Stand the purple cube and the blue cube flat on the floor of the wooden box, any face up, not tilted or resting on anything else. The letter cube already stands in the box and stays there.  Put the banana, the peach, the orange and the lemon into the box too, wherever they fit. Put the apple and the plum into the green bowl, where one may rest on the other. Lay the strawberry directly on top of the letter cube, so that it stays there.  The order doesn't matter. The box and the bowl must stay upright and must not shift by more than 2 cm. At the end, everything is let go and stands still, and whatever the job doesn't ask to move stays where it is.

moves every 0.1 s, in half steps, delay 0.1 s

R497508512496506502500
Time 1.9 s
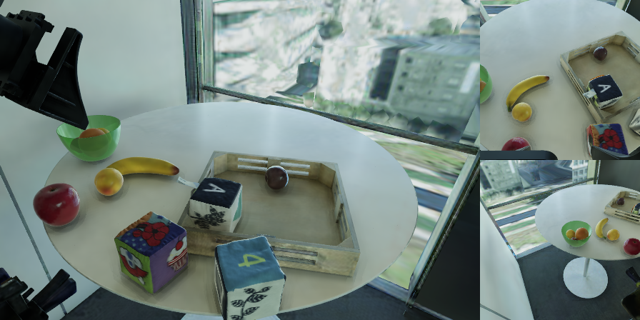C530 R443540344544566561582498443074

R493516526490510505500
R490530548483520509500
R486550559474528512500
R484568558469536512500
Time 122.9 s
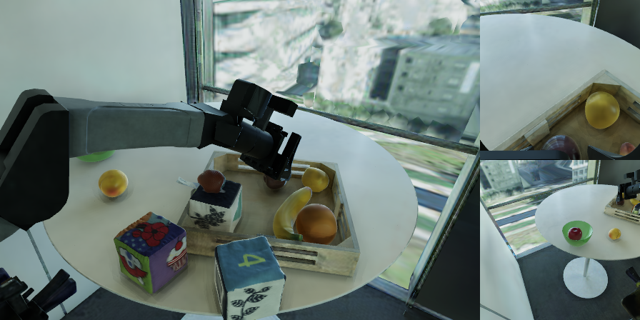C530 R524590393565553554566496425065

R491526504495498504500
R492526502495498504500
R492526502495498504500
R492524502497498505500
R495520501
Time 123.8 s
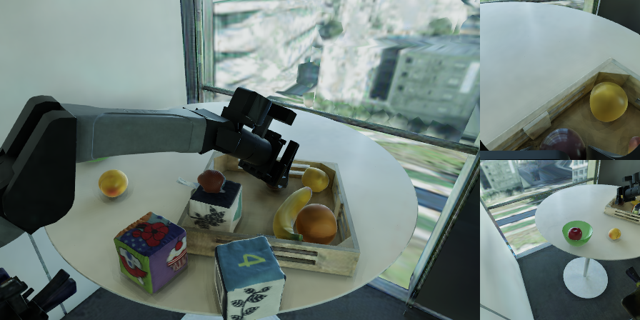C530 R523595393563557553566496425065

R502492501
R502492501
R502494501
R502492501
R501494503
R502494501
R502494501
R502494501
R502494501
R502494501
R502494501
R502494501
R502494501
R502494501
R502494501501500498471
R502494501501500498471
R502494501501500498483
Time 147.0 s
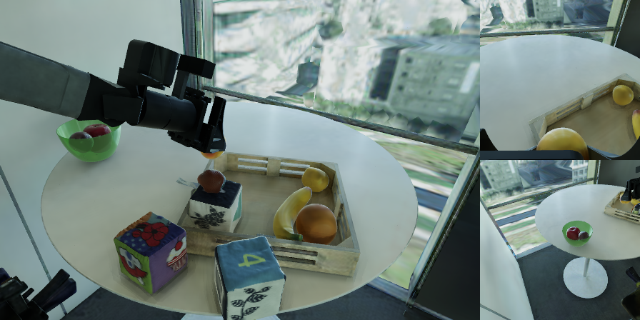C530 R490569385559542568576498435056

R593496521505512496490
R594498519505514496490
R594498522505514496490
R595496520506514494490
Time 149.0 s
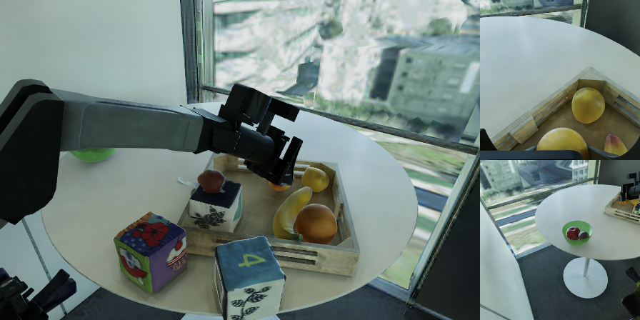C530 R526590388569551551562496421056

R515510518509500493490
R515512518509500493490
R515506518509500493490
R515500518510500492490
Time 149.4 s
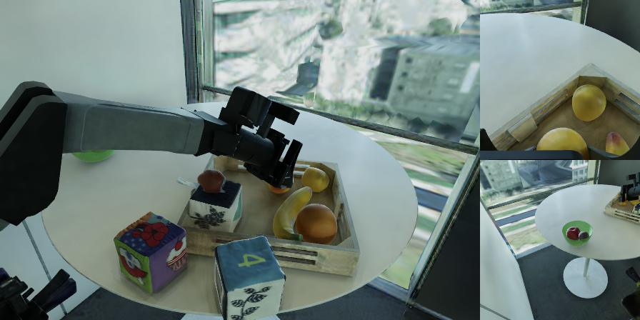C530 R526592388569552551562496421056

R515500518510500492518
R515500518510500492518
R515500518510500492516
R515498518509500493500
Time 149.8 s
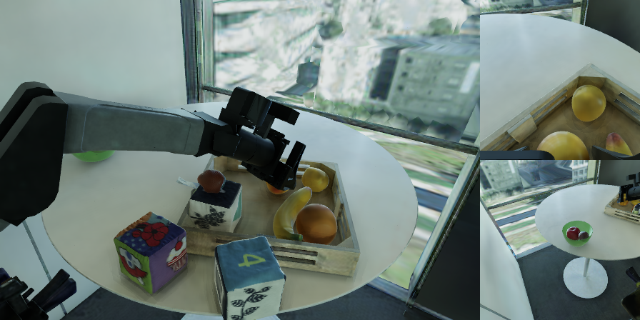C530 R526592389569552551561496421075

R511494516509498493500
R509486512506498494500
R505480510506498494500
R503484507
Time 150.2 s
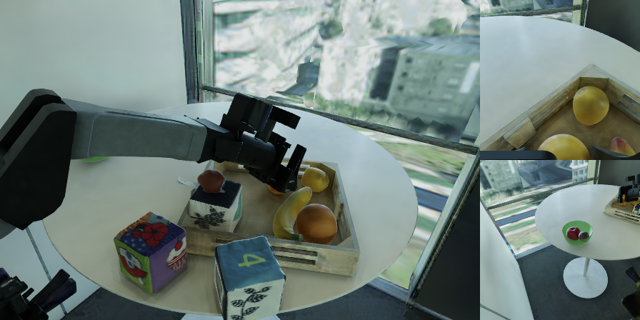C530 R527593390570549552561496421074

R501490503
R497494501
R497496501
R497498498
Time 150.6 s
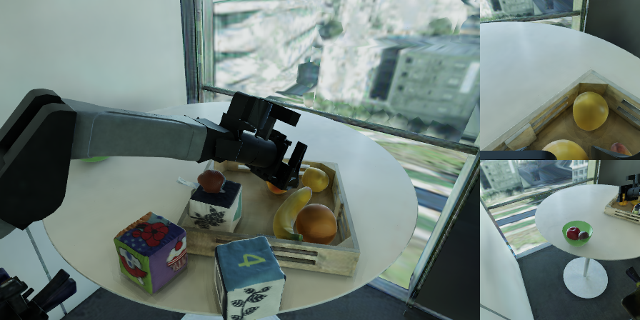C530 R528592391571547553561497421074

R496498500
R497498498
hold
R497498498
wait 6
R500494500
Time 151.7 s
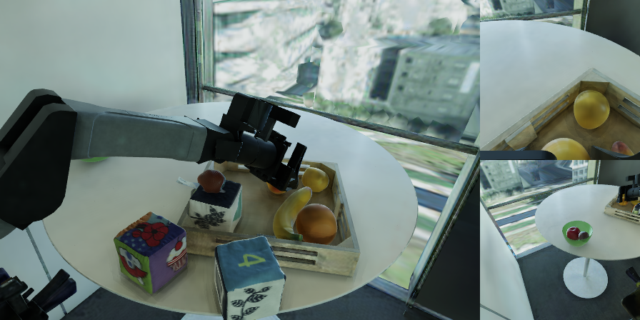C530 R528593391570548553561497421074

R500492500
R500492500
R500492500
R500492500
R500492500
R500494500
R500496500
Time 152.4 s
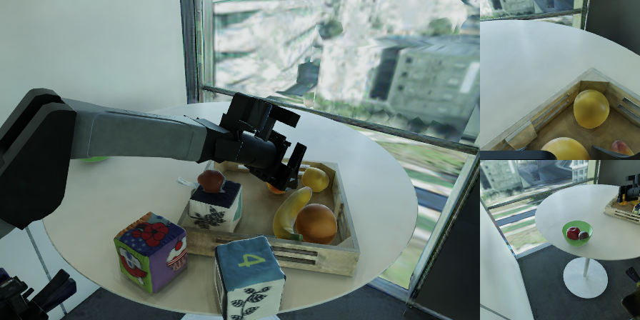C530 R528593390570548553561497421074

hold
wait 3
R500486500
R500470500502500497500
R500442500506500494500
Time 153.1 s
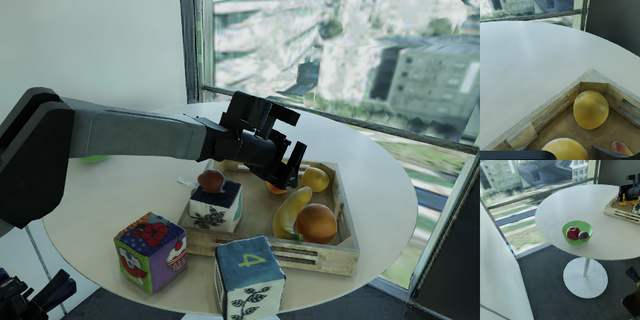C530 R527592390570548553561497421074

R502412501509500489500
R505400487507502485479
R508404475500502484479
R516442446484504484491
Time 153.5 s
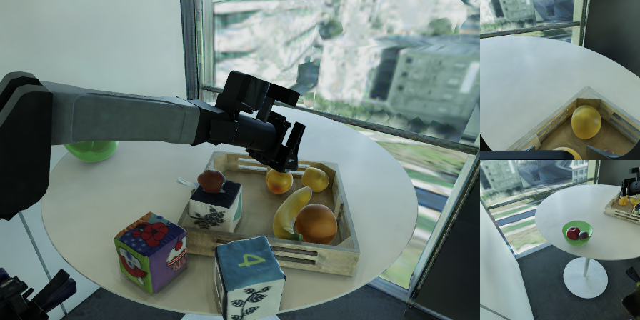C530 R527579390572543554561497421053

R525480427472506485510
R525516431470508491500
R523536430468508495500
R519540437469506498500
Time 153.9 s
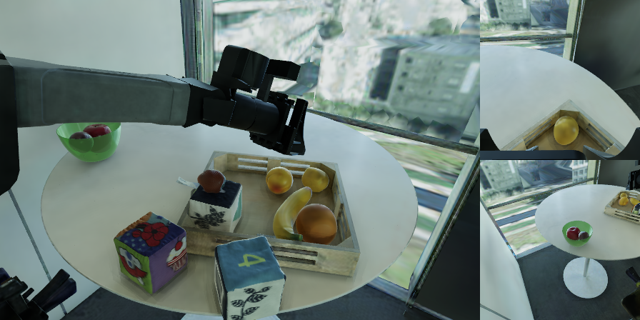C530 R530570383576540551560486421054

R513532443472504497500
R514516450475504495500
R513512459480504495500
R512514468483504497500
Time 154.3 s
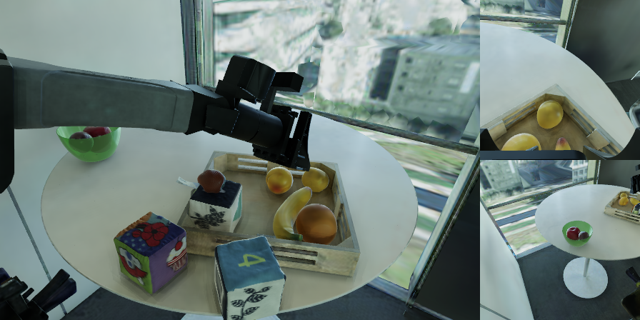C530 R531575376577545545559476423054

R509520473487504499500
R507524476488504500500
R507526476488504500500
R510528476488504500500
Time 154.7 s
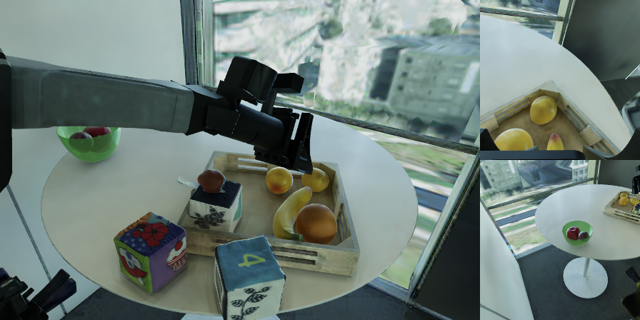C530 R532576373578547542558472424054

R509524477490502501500
R509520482493502500500
R507520485493502500500
R505520487495502501500
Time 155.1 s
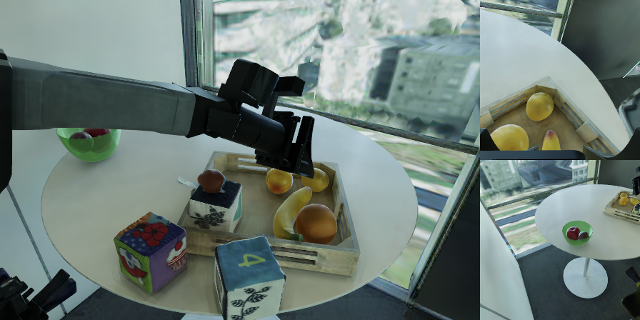C530 R532577372578547541558470424054

R503516490495502501500
R503516490
R503516490
R504514493
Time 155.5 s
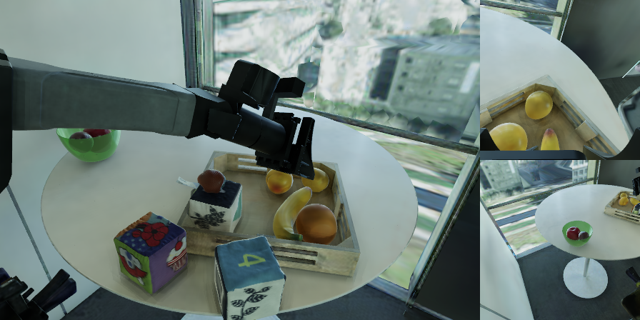C530 R533577371578548540558469424054

R503514495
R501514498
R500512500
R499512502
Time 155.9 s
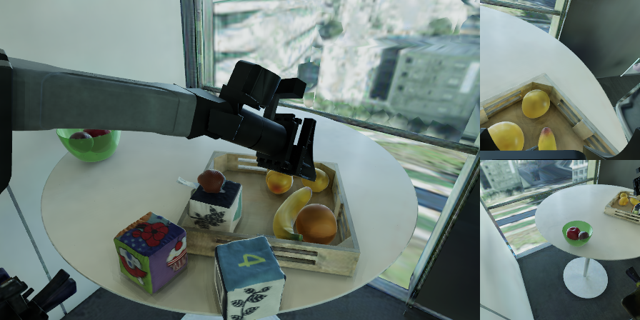C530 R533577370578548539557468424054

R499512502
R499512502
R499512502
R499510502
R499510502
R499510502
R499510502
R499510502
R499508502
R499506502
R500500500
hold
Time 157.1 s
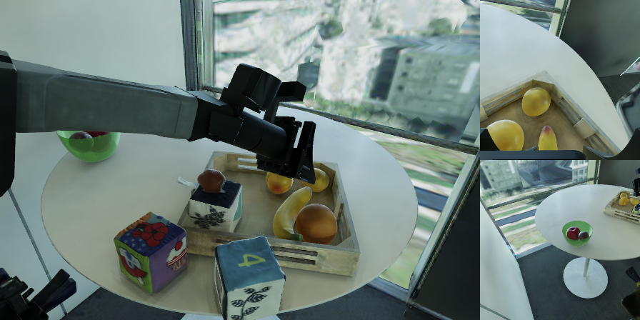C530 R533579370578549539557468424054

hold
R501524503498500503500
R501544503497500505500
R501556503494500506500
R501552503494500506500
R502538504
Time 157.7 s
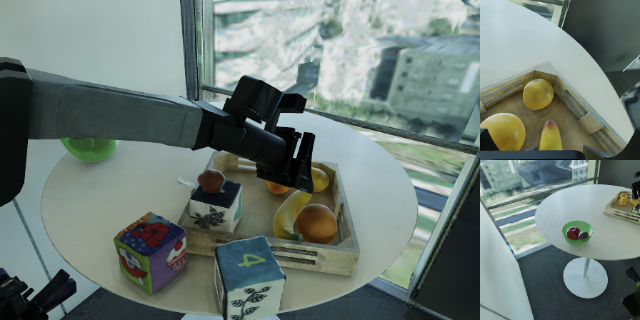C530 R533586370576553537558468425054

R503522502499500502500
R505512503
R504508505500500500500
R504508505
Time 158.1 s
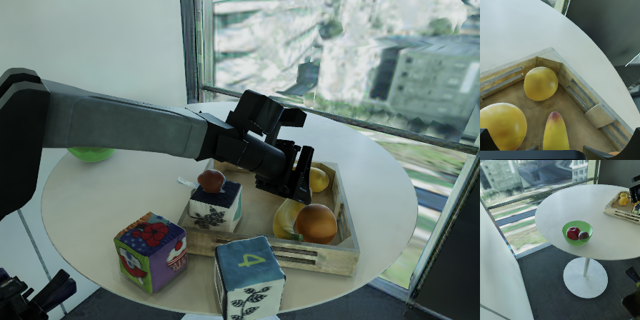C530 R532591370575556536559468426054

R506508506
R506502506
R508498507501500498500
R507496509
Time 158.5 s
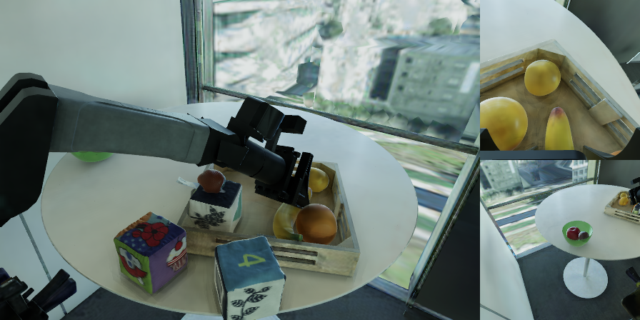C530 R532595369574557535560468426054

R507494509
R508490507
R508492507
R508490507
R508490507
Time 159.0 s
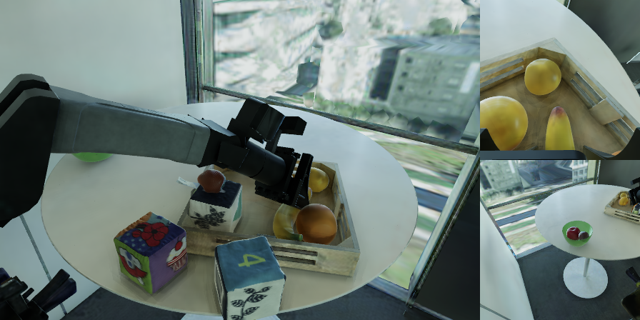C530 R532595370574557535560468426054

R506492506
R503492502
R502492501
R502492501
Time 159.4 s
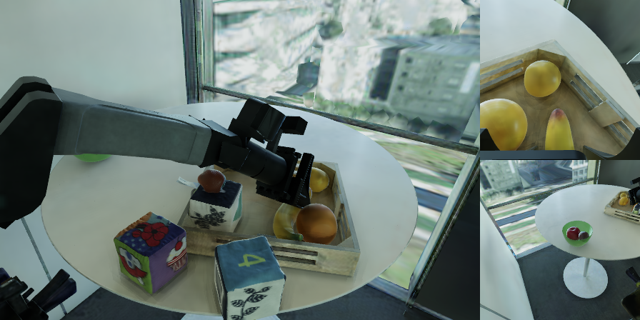C530 R533595370574557536560468426054

R502492501
R502492501
R502492501
R502492501
R502492501
R502492501
R502492501
R502494501
R501494503
R501496503
R502496501
hold
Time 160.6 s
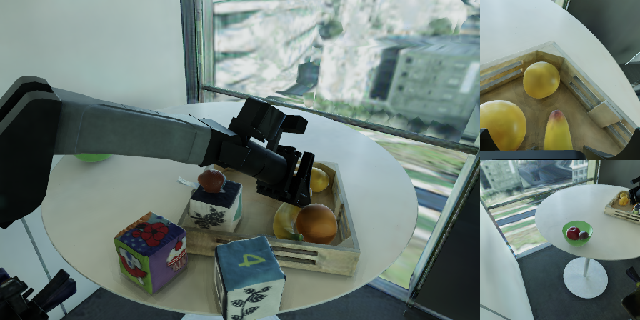C530 R533595370575556535559468426054

hold
hold
R499500502500500500463
R499500502500500500463
R500500500500500500477
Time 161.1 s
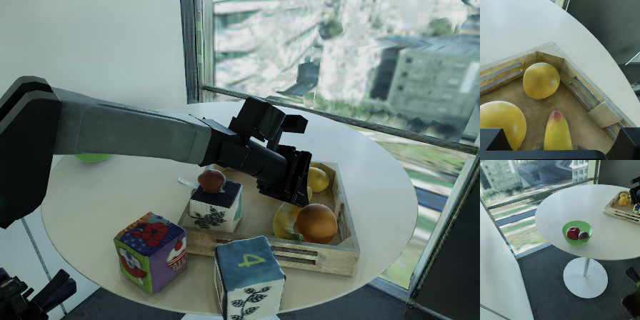C530 R533594370575556536559468426036

R498502499502500501488
R498502499502500501489
R497502501500500500489
R497502501500500500489
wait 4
R500500507
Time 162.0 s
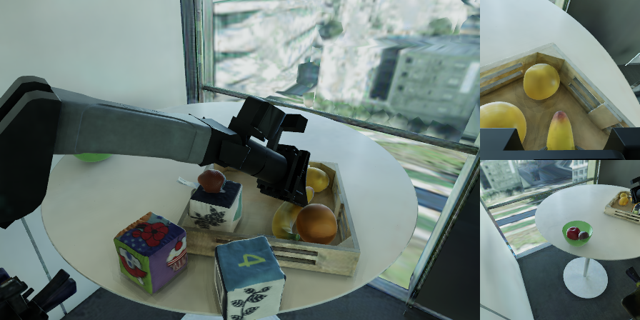C530 R533594370575556536559468426029

R500498516
R502498520
R504496524
R511504513503504502490
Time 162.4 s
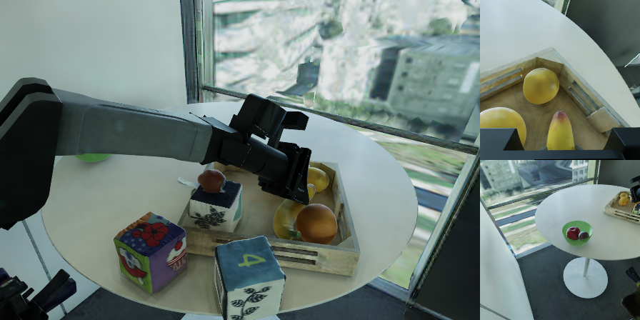C530 R534593372576554536559468426029

R516514500510508503490
R514520492507510504490
R517520494510510503490
R526518492513512501490
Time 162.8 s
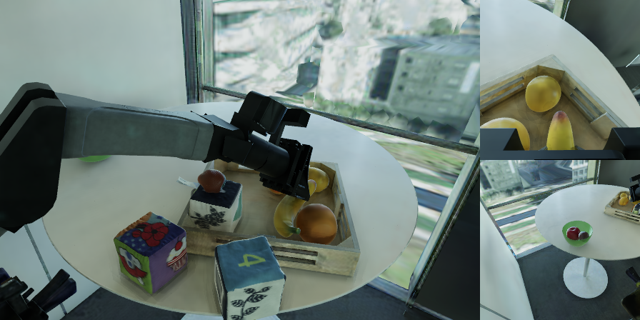C530 R535592374576554537558471423029

R528512491513512498490
R530508492515512498490
R528510491515512498490
R525512494513510498490
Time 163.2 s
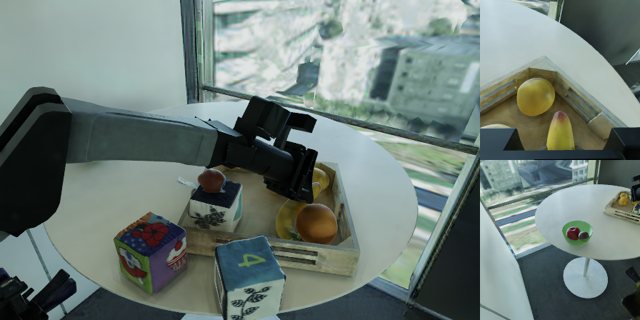C530 R537593373578551537554476419029

R522516495512510500490
R520522493509510501490
R516522493506508501490
R513522494504506500490
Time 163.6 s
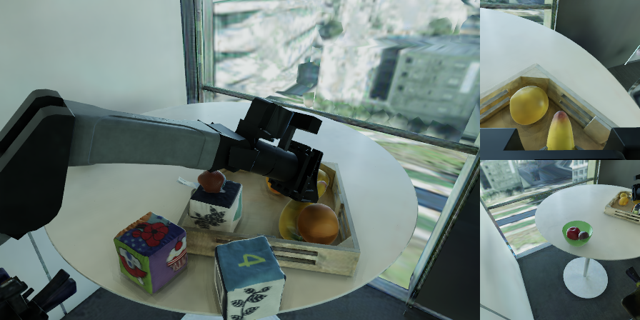C530 R540592373580548536550481416029

R509524493
R509526493
R507526492
R505528491
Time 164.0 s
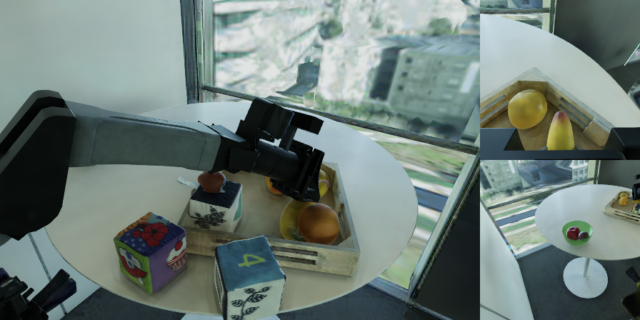C530 R540591373580547537549482415029

R505528491
R502528492
R500526493497500505490
R497524493496500507490
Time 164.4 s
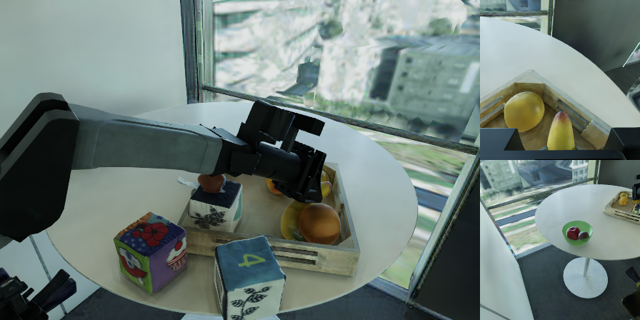C530 R542592373582545536548482414028

R494522494496500507490
R491520495496500507490
R491518495496498507490
R490518497496498507490
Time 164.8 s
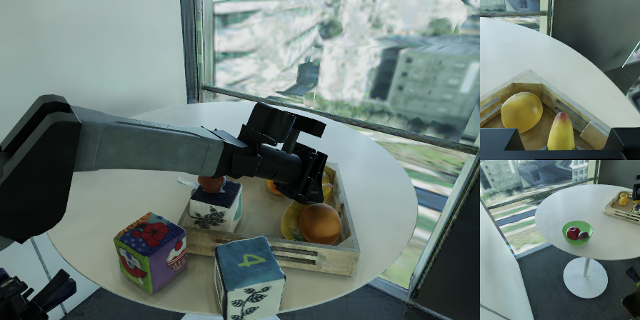C530 R542592373582545536548482414028

R491518495496500507490
R491518495496500507490
R491516495496500507490
R493516496497500505490
R493516496497500505490
R493514496
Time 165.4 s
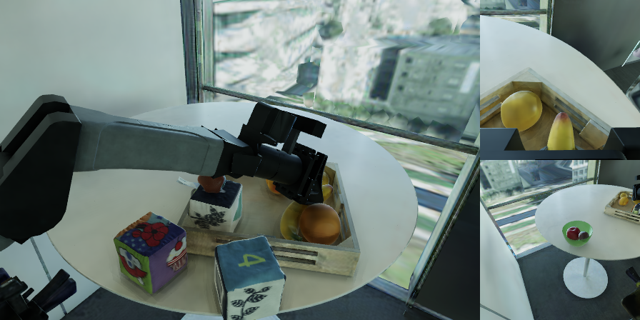C530 R542593372581546536548482414028

R494514499
R495514497497500505516
R495514497498500503516
R496512500498500503513
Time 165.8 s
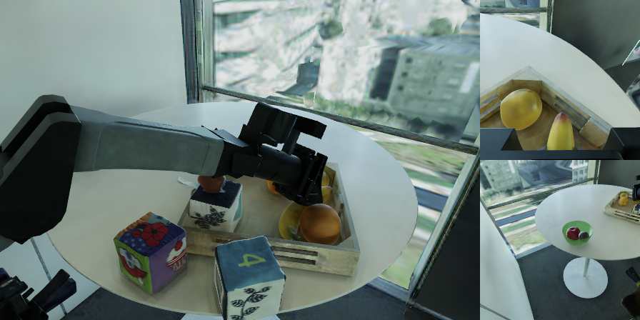C530 R541595372580548535548482414038

R504484505
R502484504
R502486504
R502484504
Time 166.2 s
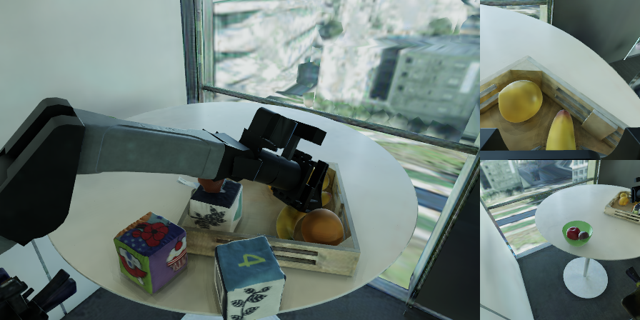C530 R541596371580550535548483414045

R502486504
R502486504
R502486504
R502486504
R502486504
R502486504
R502486504
R502486504
R502470504501498494500
R502454504503498490500
R501410503508498486500
R499368502511500481500
R498340499513500478500
